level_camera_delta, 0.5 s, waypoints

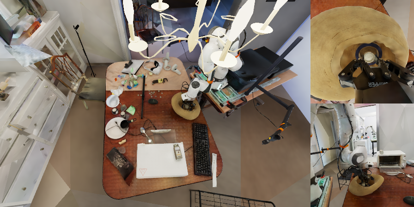R 331 1141 707, 0 100 0, 82 0 -57, 43. Camera 1195, 0 84 55, 100 0 0

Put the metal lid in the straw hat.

R500500500500500500515
